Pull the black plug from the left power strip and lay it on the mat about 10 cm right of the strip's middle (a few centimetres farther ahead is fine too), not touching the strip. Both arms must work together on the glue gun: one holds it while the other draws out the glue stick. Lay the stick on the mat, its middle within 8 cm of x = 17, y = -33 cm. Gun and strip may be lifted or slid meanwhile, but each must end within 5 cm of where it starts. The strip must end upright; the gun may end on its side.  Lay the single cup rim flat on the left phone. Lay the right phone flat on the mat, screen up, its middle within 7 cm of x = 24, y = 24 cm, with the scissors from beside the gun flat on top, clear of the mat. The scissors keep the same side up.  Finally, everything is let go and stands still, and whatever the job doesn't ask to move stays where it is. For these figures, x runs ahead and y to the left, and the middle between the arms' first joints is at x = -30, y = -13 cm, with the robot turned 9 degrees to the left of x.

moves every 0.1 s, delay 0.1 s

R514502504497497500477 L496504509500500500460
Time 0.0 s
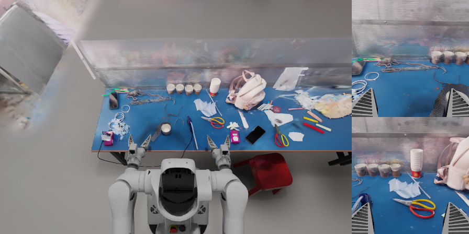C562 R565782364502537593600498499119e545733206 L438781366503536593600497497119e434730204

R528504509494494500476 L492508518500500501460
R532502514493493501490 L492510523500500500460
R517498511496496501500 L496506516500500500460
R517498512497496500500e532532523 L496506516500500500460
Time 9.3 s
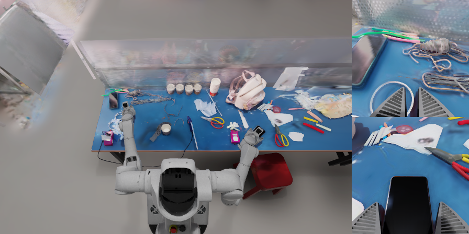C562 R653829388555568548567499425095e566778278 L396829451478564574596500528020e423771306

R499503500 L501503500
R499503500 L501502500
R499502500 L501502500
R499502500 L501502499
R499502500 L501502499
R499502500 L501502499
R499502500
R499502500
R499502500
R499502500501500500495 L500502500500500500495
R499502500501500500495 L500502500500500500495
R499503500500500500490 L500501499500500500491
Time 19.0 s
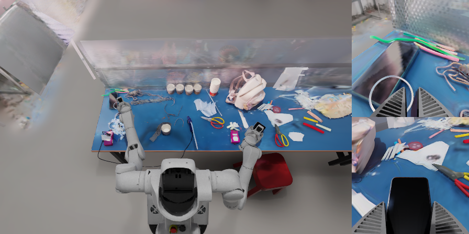C562 R648815389553564556573499432075e570778273 L379829459460565565585500552018e427764322

L499502501
L500502501
L500500500
hold
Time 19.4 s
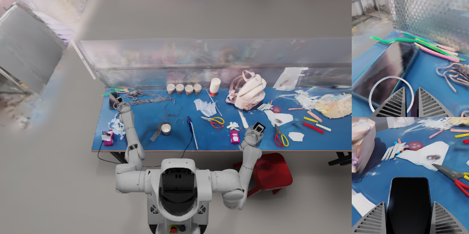C562 R648815389553564556573499432075e570778273 L378829459460564565585500552018e426764322

hold
hold
hold
L500501500
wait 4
L500501501
hold
L500502500
L501502500
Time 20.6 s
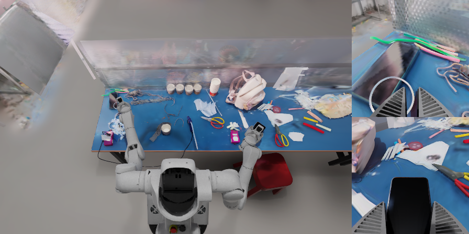C562 R648815389553564556573499432075e570778273 L378829459460564566585500552018e426764322

L501502500
L501502499
L501502499
L501502499
L501502499
L501502499
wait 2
L501502500500500500495
L501502500500500500495
L500502499500500500491
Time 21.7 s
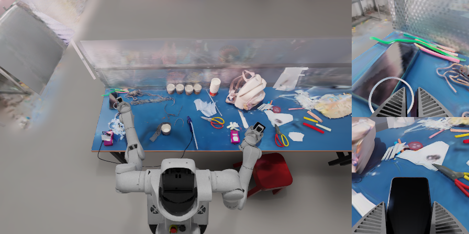C562 R648815389553564556573499432075e570778273 L378829459460564566585500552016e426764322

L500501498499499500493
L500500498499499500495
L500500498500499500495
hold
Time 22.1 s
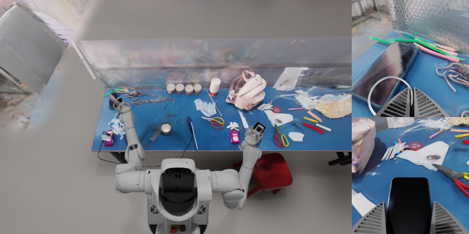C562 R648815389553564556573499432075e570778273 L378829459460564566585500552001e426765322

hold
hold
hold
L499500500500500500505
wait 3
L499491500
L498483501
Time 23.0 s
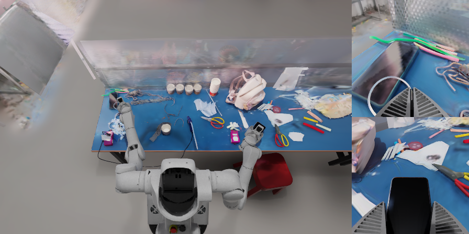C562 R648815389553564556573499432075e570778273 L379829459460564566585500552001e426764322

L493484505500506500500
L488488510500511500500
L484492511500512500500
L486496509500510500500
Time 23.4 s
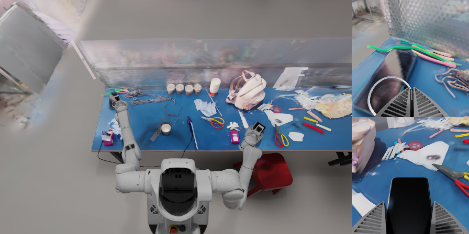C562 R648815389553564556573499432075e570778273 L375825461467564569590500544001e420763322

L488497507500508500500
L491496508501507500500
L494496507501505500500
L497497506501504500500
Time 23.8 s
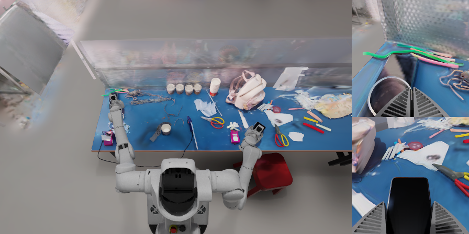C562 R648815389553564556573499432075e570778273 L371825463474565572594500534001e412758322

L498498506501504500500
L498498506501504499500
L498498506501503499500
L500499505
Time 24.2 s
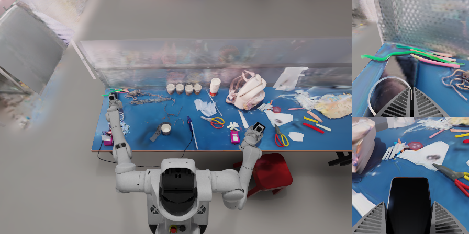C562 R648815389553564556573499432075e570778273 L369825464478565573596500529001e409756322

L503501504
L504500503
L504499503
L504498503
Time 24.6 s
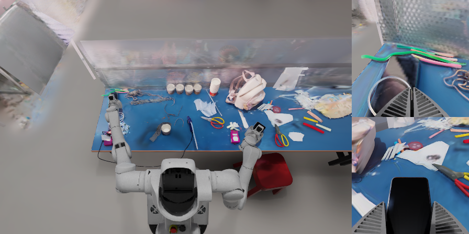C562 R648815389553564556573499432075e570778273 L368826464478565573596500529001e408756322

L504498504
L504498503
L504498503
L502498503
L501498502
hold
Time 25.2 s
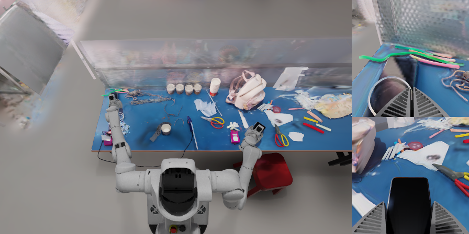C562 R648815389553564556573499432075e570778273 L369826465478564574596500528001e408756322

hold
hold
R485496504500494500500 L501500500500500500540
R471492507500487500500 L500500500500500500540
R470492507499487500500 L500500500500500500527
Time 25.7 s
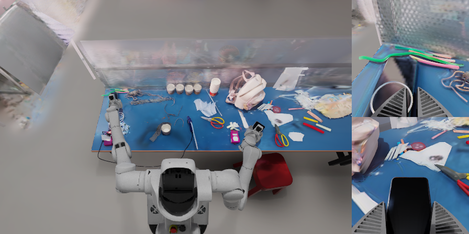C562 R643813391548564560578500438075e572777271 L369825465479564574596499528036e408756322

R472493505498487499500 L501493498500500500507
R467491508499485500500e525491483 L501485496
R471492506499487500500e526490483 L500487494
R474491505499487499500 L498489488500500500500
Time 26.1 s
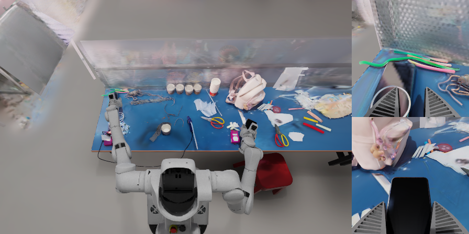C562 R632810393537565566587500451075e578775266 L370821465479564574596499528042e408756321

R468490508499485499500 L498488483500501500500
R471492506499487499500 L498491484
R473493505499488499500e527486492 L497493476501502501500
R470493506498487500500e531482493 L497492466502504501500
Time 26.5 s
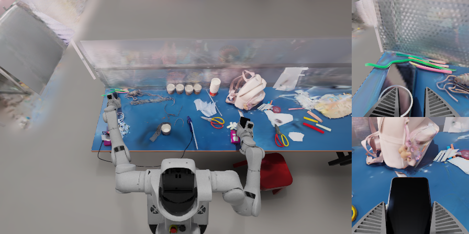C562 R619807396524566572595499469075e587770262 L370814459481562576597499525042e406760314

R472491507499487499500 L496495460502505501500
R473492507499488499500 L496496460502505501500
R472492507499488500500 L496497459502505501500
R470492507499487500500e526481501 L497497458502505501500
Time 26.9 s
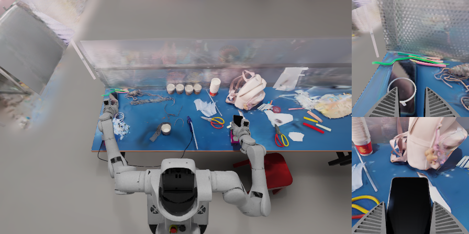C562 R610804399513567573599498484075e596766261 L370810447485558580598499519042e403764301

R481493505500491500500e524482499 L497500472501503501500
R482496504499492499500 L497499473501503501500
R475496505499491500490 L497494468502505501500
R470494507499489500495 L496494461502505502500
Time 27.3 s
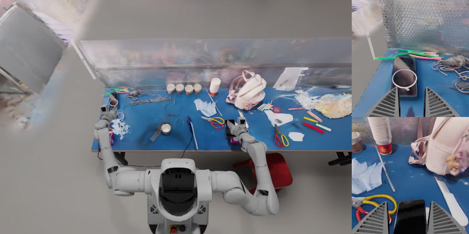C562 R599801401501567574600498499062e603760262 L369808434491555583599499512042e401765286

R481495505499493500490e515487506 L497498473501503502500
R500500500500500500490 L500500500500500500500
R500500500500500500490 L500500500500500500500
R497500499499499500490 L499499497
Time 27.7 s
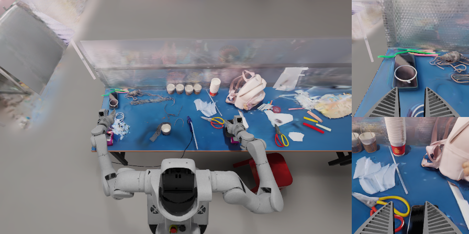C562 R594800402497567574600499505047e607757264 L370807429492554584600500509042e400765279

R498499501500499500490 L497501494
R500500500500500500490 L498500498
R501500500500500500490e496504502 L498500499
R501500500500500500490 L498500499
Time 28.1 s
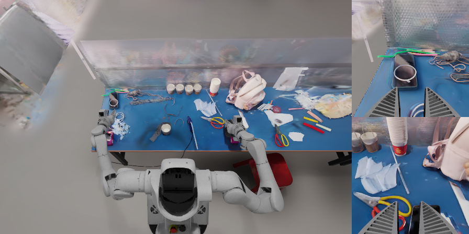C562 R593800402496567574600499506031e607757264 L370807428492555583600500509042e400765278

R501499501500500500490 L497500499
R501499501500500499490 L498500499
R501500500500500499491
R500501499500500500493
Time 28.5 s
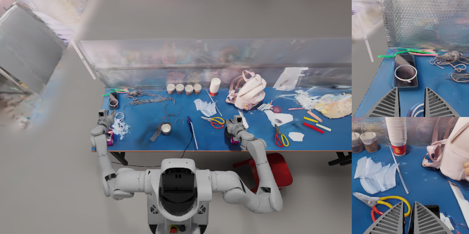C562 R594800403497567574600499505013e606758265 L369807428492555583600500509042e400765278

R499501499500500500495
R500500500500500500495
hold
hold
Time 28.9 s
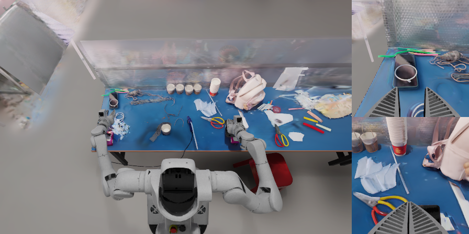C562 R593800403497567574600499506000e606758265 L369807428492555583600500509042e400765278

hold
R503505497499501497540
R505510494499503494540
R504512493499503493540
R503512492499503493540e502497494
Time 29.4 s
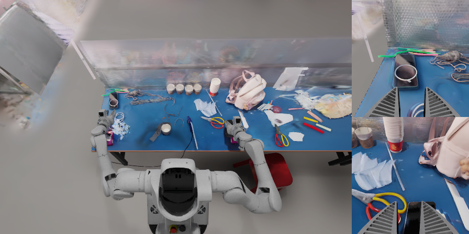C562 R595802401502568573600493503040e605759264 L369807428492555583600500509042e400765278

R504512492498503492540e503496495
R502512492498503493534
R500506496500502497518
R501505497500501497507
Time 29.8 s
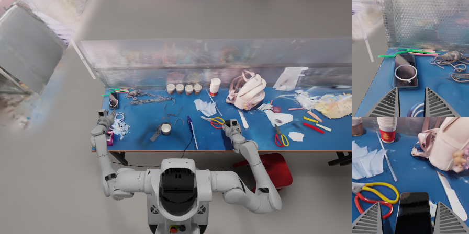C562 R597807398513569571599483499092e605758263 L369807428492555583600500509042e400765278

R503507496500502496500e502498498
R502507495499502496500
R501503497
R498503498500501498500
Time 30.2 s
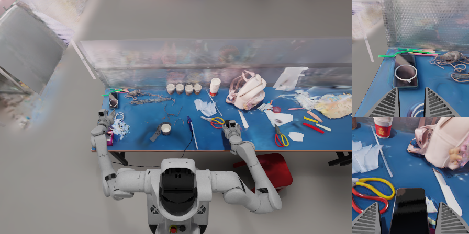C562 R599810396519569570597477496095e605759262 L369807428492555583600500509042e400765278

R499504498500501498500
R501503499500501497500
R502502499500502497500
R501502499500501497500
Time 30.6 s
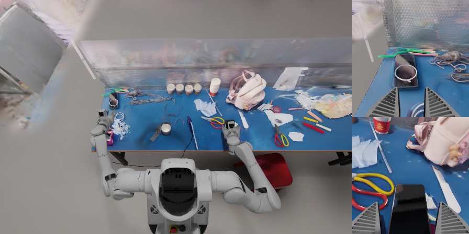C562 R599812395522569569596474495095e604759262 L369807428492555583600500509042e400765278

hold
hold
hold
hold
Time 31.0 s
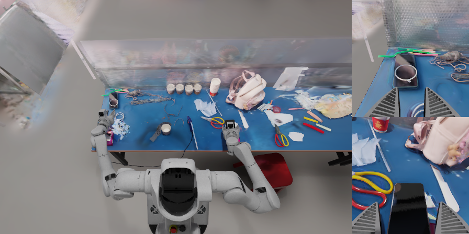C562 R599813395524568569596472495095e604760262 L369807428492555583600500509042e400765278

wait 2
R501502501499501501500
R501504503
R500506503498501501500
R501506503497500501500
R501506504497500501500
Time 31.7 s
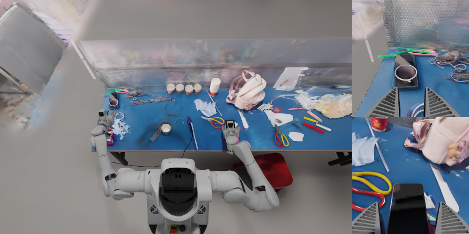C562 R600814396524570567596472494095e603761265 L369807428492555583600500509042e400765278

R501506504
R500506504498501501500
R500506503497501502500
R500505504497501502500
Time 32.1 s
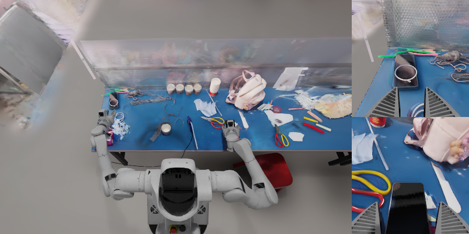C562 R600816398524571566596472495095e603761268 L369807428492555583600500509042e400765278

R501505504
R500504503e506495506
R500505501498500501500e508494505
R501506502
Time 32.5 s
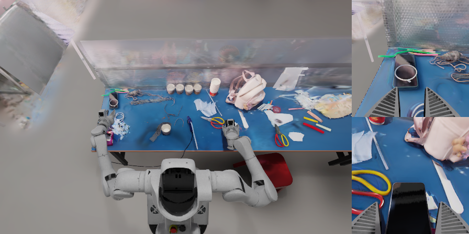C562 R601817399524573564596473495095e604761272 L369807428492555583600500509042e400765278

R502506503498500501500
R501506503
R501506502498501501500
R500507501
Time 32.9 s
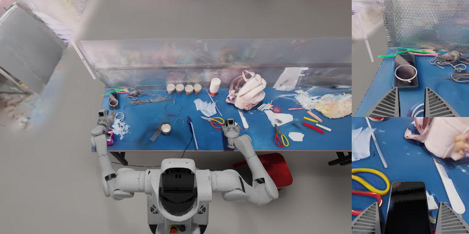C562 R602819400524575562596473495095e605760274 L369807428492555583600500509042e400765278

R500506501e505495503
R500507499e506494499
R501507498
R500508496
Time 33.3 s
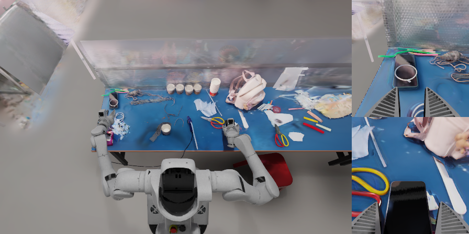C562 R602821401524575562596473495095e606759275 L369807428492555583600500509042e400765278

R502507497
R502508497
R502509496
R501508497
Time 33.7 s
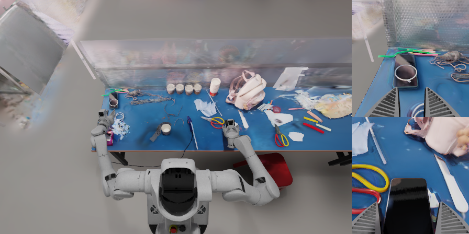C562 R602823400524575562596474495095e606759274 L369807428492555583600500509042e400765278

R500505498
R500503498
R501502499
R501502499
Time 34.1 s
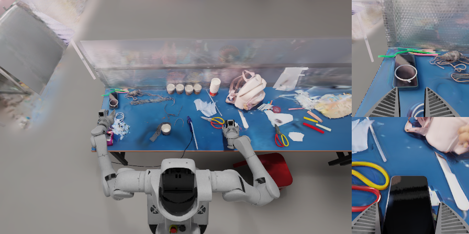C562 R602824400524575561596474495095e606759273 L369807428492555583600500509042e400765278

hold
hold
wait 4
R500499500500500500494
R500499500500500500494
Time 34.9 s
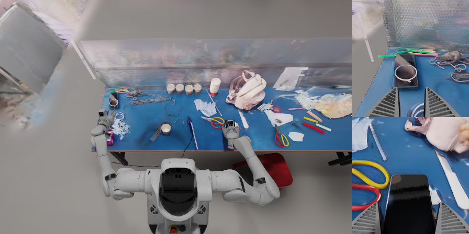C562 R603825399524576561596474495093e606759273 L369807428492555583600500509042e400765278

R500500500500500500488
R499500500500500500488
R499500500500500500488
R500500500500500500488
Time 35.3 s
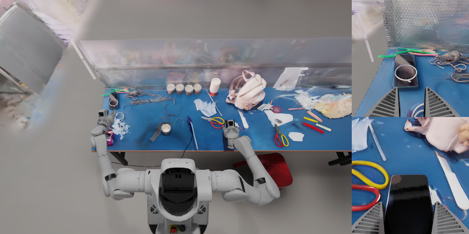C562 R603824399524576561596474495081e606759273 L369807428492555583600500509042e400765278

R499500500500500500494
R499500500500500500494
R499500500500500500494
R499500500499500501504
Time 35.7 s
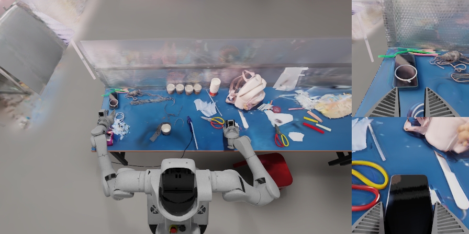C562 R603824399524575561596474495081e606759273 L369807428492555583600500509042e400765278

hold
hold
hold
hold
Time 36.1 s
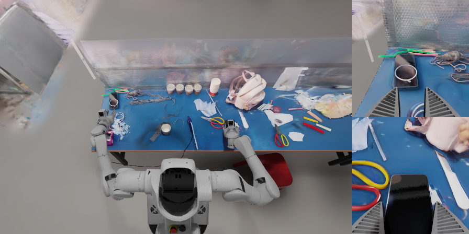C562 R602824399523576561597474495081e606759273 L369807428492555583600500509042e400765278

R500495500
R500490500
R499484502504500502500
R496481503507500505500
R494481502510500509500
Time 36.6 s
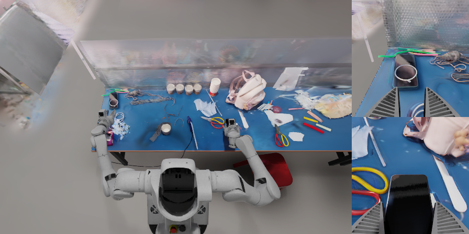C562 R602818400521574564597478493081e607758270 L369807428492555583600500509042e400765278

R492479503512501512500
R492480501513501513500
R491480500514501514500
R495490498508501508500
